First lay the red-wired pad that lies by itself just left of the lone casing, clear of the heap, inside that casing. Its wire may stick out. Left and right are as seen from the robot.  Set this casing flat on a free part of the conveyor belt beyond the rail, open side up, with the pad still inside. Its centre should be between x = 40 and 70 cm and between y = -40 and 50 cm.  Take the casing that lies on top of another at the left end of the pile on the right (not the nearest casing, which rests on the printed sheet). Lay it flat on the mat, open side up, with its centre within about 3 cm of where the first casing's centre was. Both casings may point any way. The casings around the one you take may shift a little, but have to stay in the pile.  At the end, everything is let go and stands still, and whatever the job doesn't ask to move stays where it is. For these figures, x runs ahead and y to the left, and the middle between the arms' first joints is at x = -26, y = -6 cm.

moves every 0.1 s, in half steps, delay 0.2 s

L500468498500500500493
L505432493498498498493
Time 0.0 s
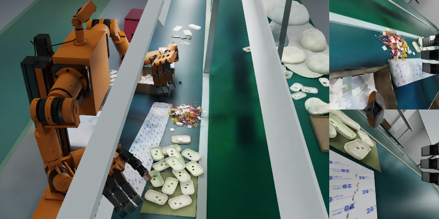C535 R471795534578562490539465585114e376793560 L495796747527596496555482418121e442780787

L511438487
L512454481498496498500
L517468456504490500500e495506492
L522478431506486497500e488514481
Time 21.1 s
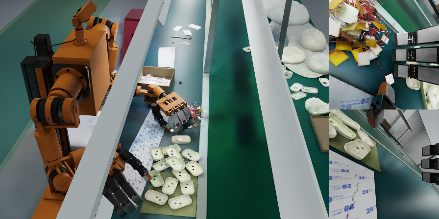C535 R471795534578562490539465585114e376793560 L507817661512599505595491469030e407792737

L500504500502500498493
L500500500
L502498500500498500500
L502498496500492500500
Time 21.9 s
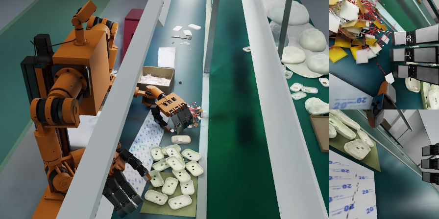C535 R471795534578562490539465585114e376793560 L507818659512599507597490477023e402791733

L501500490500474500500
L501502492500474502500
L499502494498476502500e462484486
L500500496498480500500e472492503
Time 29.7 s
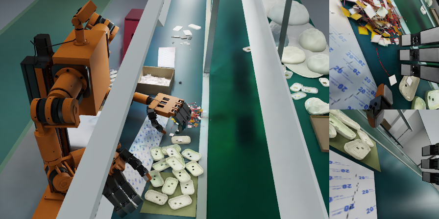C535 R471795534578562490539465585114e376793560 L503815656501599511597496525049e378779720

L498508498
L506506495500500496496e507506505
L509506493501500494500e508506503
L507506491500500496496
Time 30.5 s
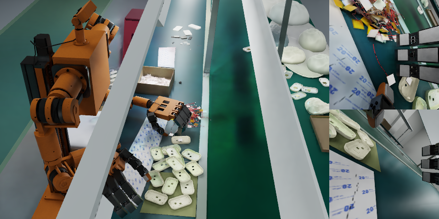C535 R471795534578562490539465585114e376793560 L505817653507599511596490524031e380779719

L502506500502500500495e508514521
L500504500
L500504502500500500495
hold
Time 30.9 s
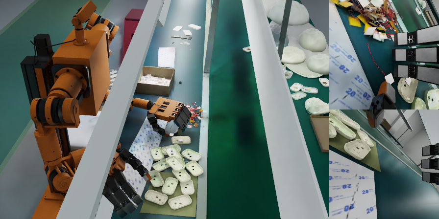C535 R471795534578562490539465585114e376793560 L506818652509599511596489525028e381780719

hold
hold
hold
hold
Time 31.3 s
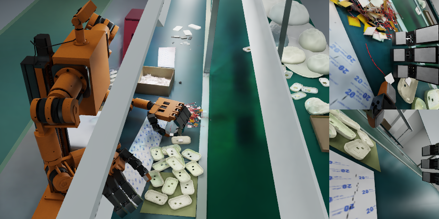C535 R471795534578562490539465585114e376793560 L506818652509599510596489525023e382780720

L500502504
L501502508
L501500512
L500500516e505514530
L499498512502500502509e505512528
L498496504500500502509
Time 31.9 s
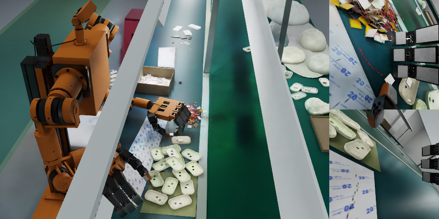C535 R471795534578562490539465585114e376793560 L506818654509599511596489525023e382781721

L498488502502506500509
L496478502500510500509
L493476511500516502511
L488484517501520506512
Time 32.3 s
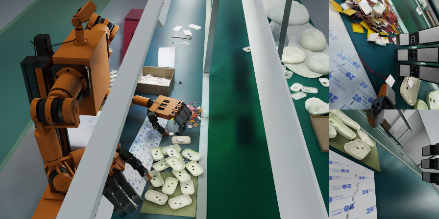C535 R471795534578562490539465585114e376793560 L506816655507599511597490522039e384784729

L487488524501520508510
L485492530501518508509
L492498519502510504500
L499502508
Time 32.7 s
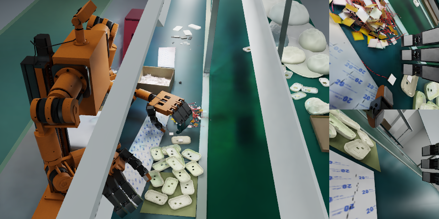C535 R471795534578562490539465585114e376793560 L502813659504599509600496509057e395790750

hold
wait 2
L500500498500492500500
L497500494500484500500
L493500491498474500500
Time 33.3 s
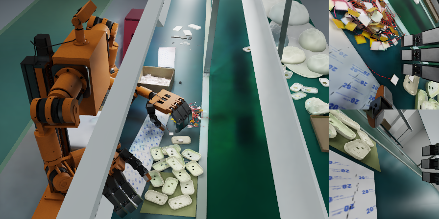C535 R471795534578562490539465585114e376793560 L502813660503599511600496508057e395789752

L493498489498470500500
L491498489498474502500
L493502491498478502500
L497498492498488502500
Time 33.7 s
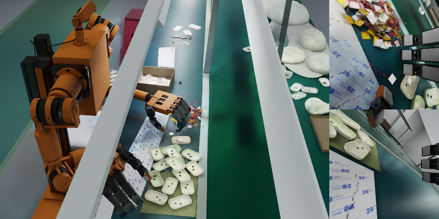C535 R471795534578562490539465585114e376793560 L501812658502599510596496527057e380782731

L498500496
hold
hold
hold
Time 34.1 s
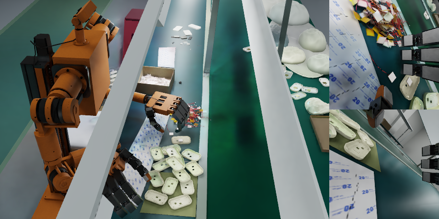C535 R471795534578562490539465585114e376793560 L500812657500600510595497532057e374776719

hold
L508510499498500498490
L516518498498500498490
L512516499
L504514500
L500510500
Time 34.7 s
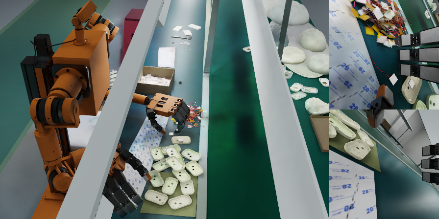C535 R471795534578562490539465585114e376793560 L502815657500600510595497532047e375776719

L500508500
L506508495502500496494e507506505
L509508491503500494494e510506503
L509508489500500496496
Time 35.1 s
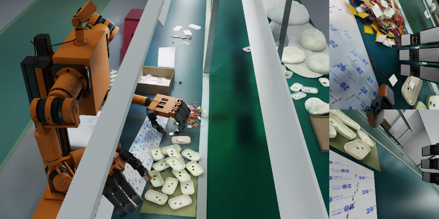C535 R471795534578562490539465585114e376793560 L503816657502600510595495532043e376777718

L509508491501500494494
L507506493501500494496
L506506495502500496495
L504504498502500498496
